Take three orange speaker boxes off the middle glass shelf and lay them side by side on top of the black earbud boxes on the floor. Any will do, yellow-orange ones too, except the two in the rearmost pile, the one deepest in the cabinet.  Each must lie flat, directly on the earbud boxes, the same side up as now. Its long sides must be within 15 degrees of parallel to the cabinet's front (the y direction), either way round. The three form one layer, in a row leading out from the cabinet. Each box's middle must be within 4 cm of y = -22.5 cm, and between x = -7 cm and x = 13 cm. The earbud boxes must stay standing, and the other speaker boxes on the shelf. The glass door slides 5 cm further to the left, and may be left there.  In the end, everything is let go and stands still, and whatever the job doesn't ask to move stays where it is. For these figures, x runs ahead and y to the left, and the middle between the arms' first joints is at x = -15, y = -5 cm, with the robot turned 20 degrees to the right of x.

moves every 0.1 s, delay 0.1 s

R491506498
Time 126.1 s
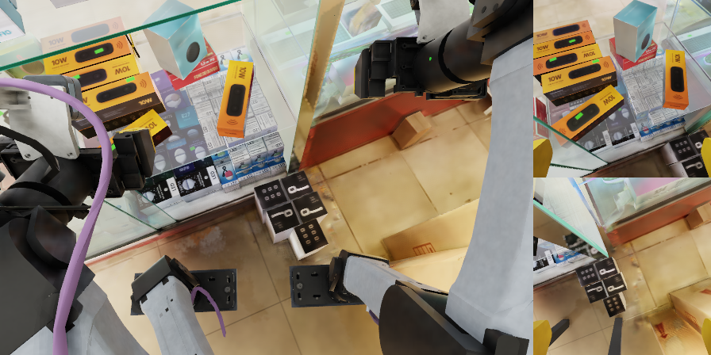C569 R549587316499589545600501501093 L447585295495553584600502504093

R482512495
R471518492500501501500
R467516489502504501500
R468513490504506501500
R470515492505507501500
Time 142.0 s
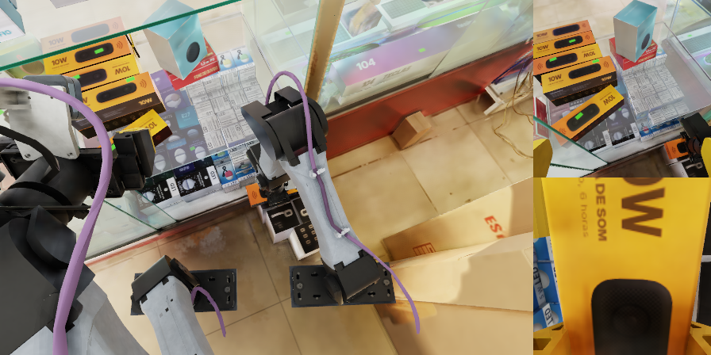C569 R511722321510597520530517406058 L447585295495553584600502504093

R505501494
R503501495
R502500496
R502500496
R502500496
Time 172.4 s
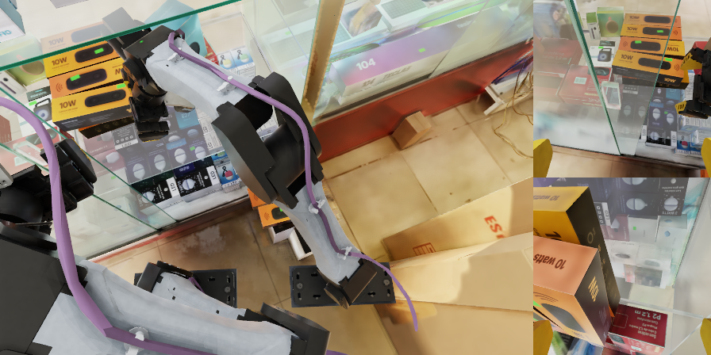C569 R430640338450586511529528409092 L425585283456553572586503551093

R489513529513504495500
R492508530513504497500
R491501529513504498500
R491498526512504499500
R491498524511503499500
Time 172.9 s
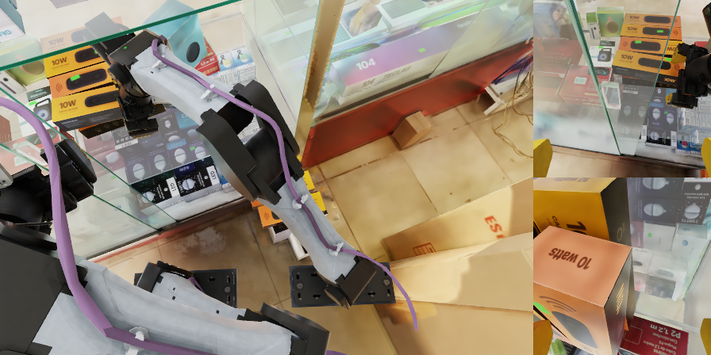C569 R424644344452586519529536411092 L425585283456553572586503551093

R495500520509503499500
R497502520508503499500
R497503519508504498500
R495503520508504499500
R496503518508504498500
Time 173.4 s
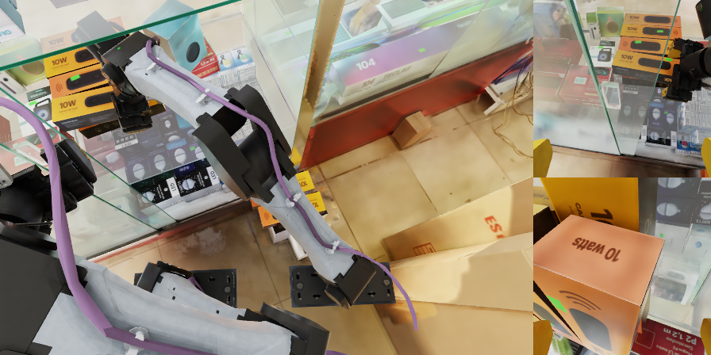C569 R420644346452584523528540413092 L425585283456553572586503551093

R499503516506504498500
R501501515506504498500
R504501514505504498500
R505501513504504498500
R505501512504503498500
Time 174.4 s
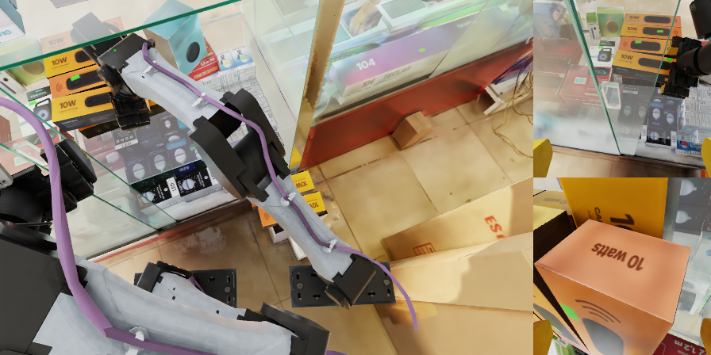C569 R420645349454584528527544414092 L425585283456553572586503551093

R499499503
R499499503
R499498502
R499498502
hold
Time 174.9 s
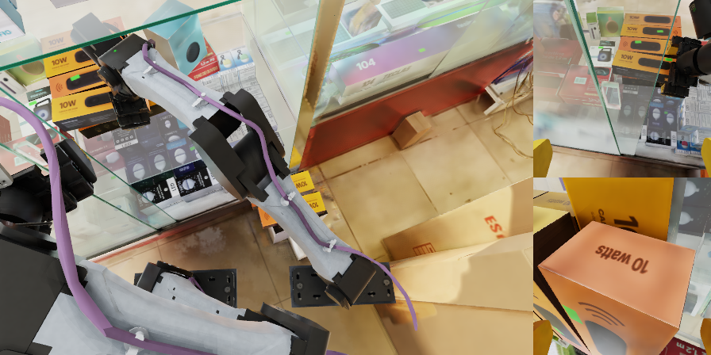C569 R419645349454584529527545415092 L425585283456553572586503551093

hold
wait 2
R501505501
R501510501
R500514501498500499500
R500518499497499499500
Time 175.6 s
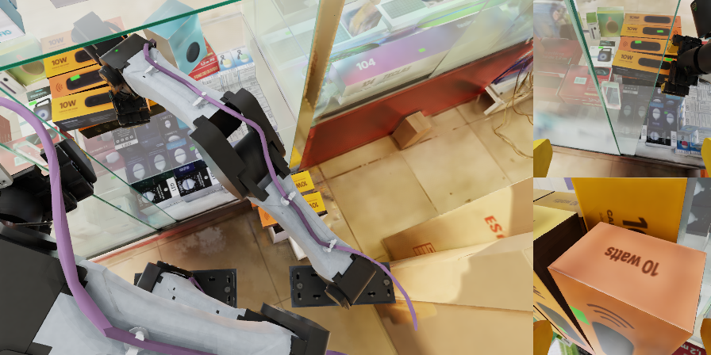C569 R420646351454583530527545415092 L425585283456553572586503551093

R501516497496499499500
R501512495495498499500
R503506493494498499500
R504506489492498498500
R506504487491498498489
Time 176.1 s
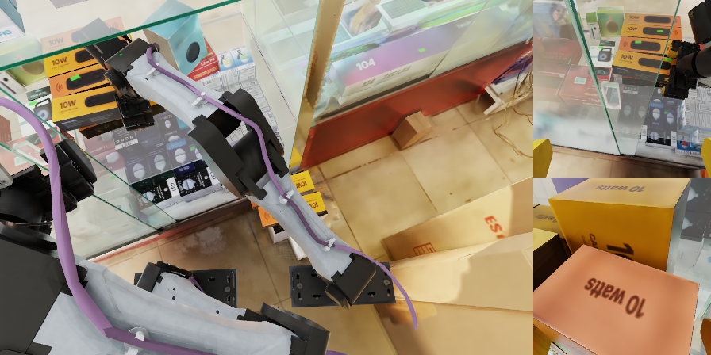C569 R420650351455585528527543414092 L425585283456553572586503551093

R507502485491497498489
R506502486492497498460
R505503485493498497460
R504503485493498497460
R503502486494498497460
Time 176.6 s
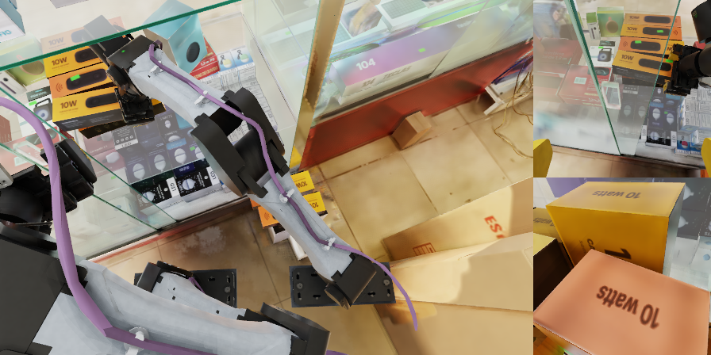C569 R421649351454585526528541413072 L425585283456553572586503551093

R503502486494498498460
R505497486494498498490
R506491488495498498490
R510483488496499498490
R512476488497499499490
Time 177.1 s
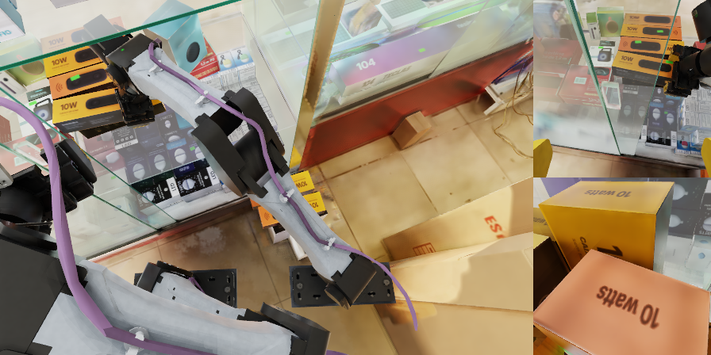C569 R422649350455586523529539412072 L425585283456553572586503551093

R511477490
R510477491
R509478493
R507478494
R507478495
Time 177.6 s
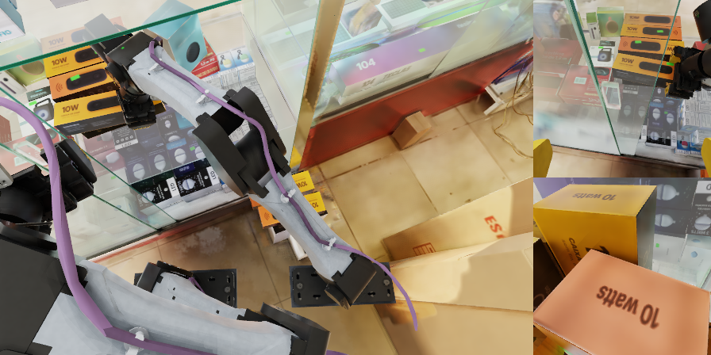C569 R423649348456587521529536412072 L425585283456553572586503551093

R507478495
R505479496
R502481499
R497484503503500503490
R494486506504500504490
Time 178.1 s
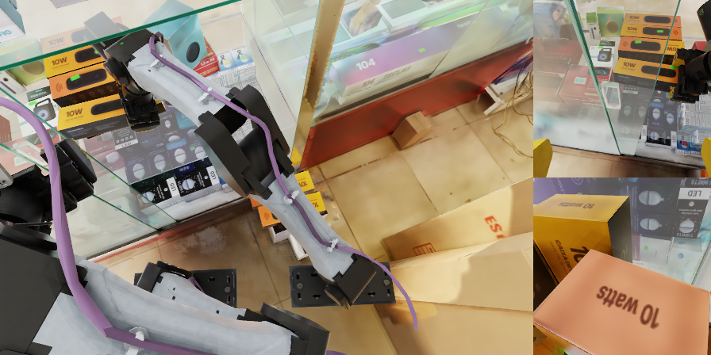C569 R426647345459590517532532411072 L425585283456553572586503551093

R494487507504500504490
R494488507504501504490
R494489507504501504490
R494491506503501504490
R494494505503501503490
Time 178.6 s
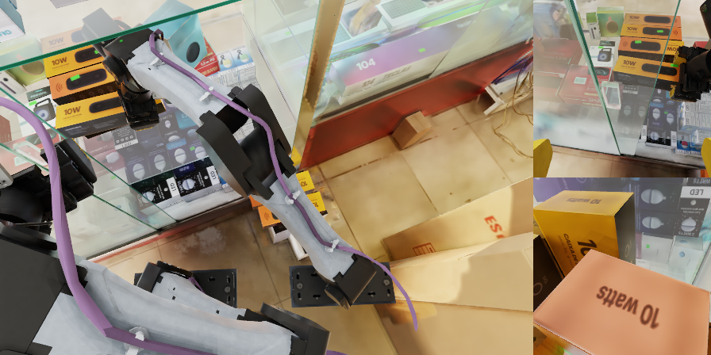C569 R426645345458589519532533411072 L425585283456553572586503551093

R496498504
R498501502
R499501501
hold
R500502500
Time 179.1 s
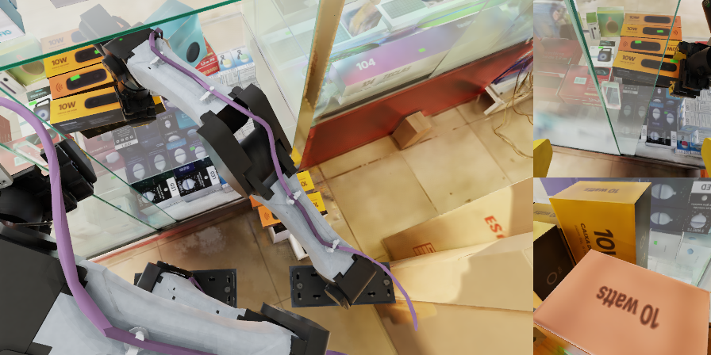C569 R425643347456587521531537412072 L425585283456553572586503551093

R500503499
R500502499
R500502499
R500502499
R500502499
R500502499
R499494499502498502490
R498486500505497505490
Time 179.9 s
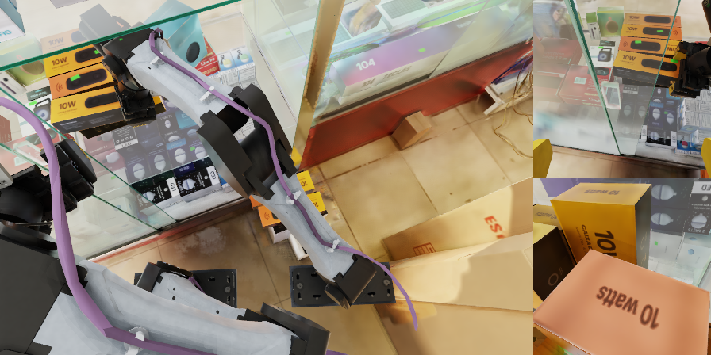C569 R425643347456587521530537412072 L425585283456553572586503551093

R500478498509494508490
R500467498513492511490
R505467494515489513490
R509471492515487513490
R518482489510488510490
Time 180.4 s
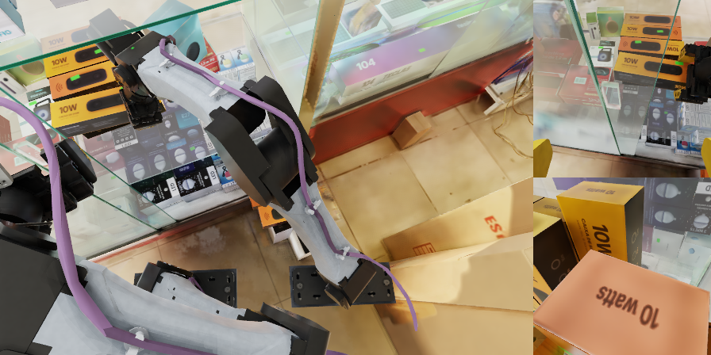C569 R429639343451583525532544416072 L425585283456553572586503551093

R523491488506490507490
R523496489503493505490
R524501489500496502490
R522503490498499501490
R520504491496500500490
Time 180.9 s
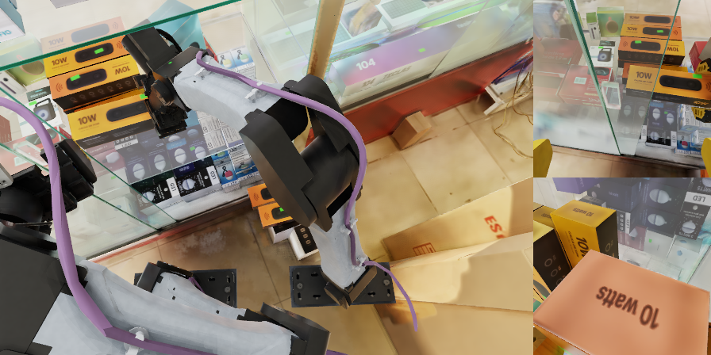C569 R442638337447581525535548419072 L425585283456553572586503551093

R518504492495500500490
R514504493496500500490
R513505492495500499490
R512506492494501499490
R511506493494501499490
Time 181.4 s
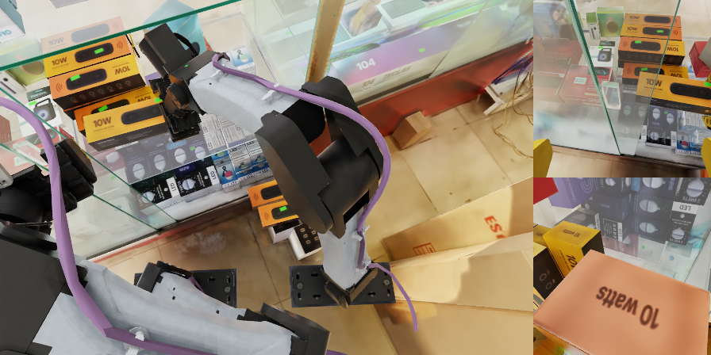C569 R448639336450583525533545417072 L425585283456553572586503551093

R512508492493502499490
R513508491492502498490
R512508490492502498490
R512508490492502498490
R510507490493501498490
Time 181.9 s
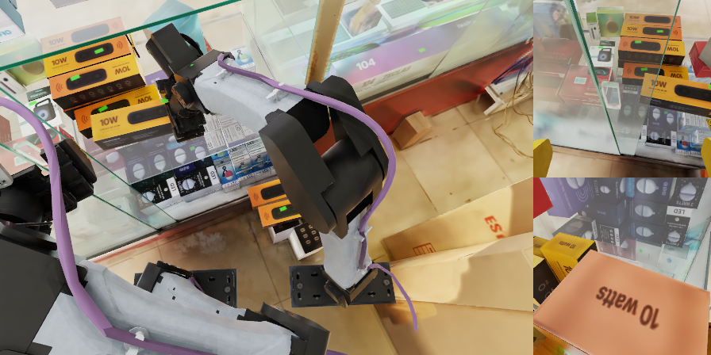C569 R451641336451584524531542415072 L425585283456553572586503551093

R508506491494500499490
R506505492495499499490
R505505492495499499490
R504504492495499499490
R504504492495499499490
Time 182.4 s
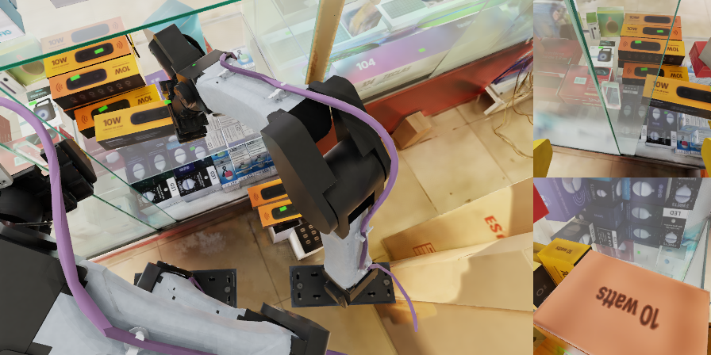C569 R452641335453585524530541414072 L425585283456553572586503551093

R504504493496499500490
R502502495497499500490
R501501496
R500500498
hold
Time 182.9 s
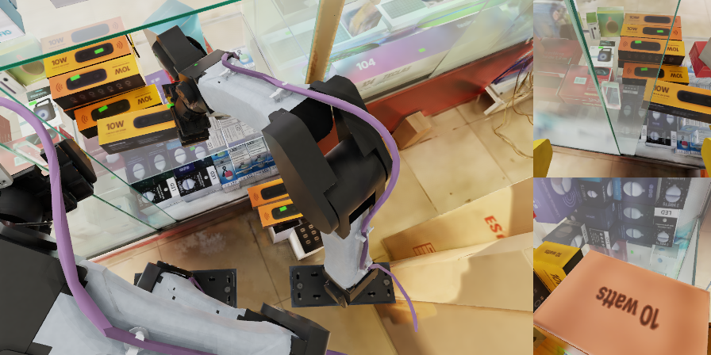C569 R454642334453586520531537412072 L425585283456553572586503551093

hold
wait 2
R507496497502500502490
R514493493504500503490
R525495487505500505490
R529496488507500506490
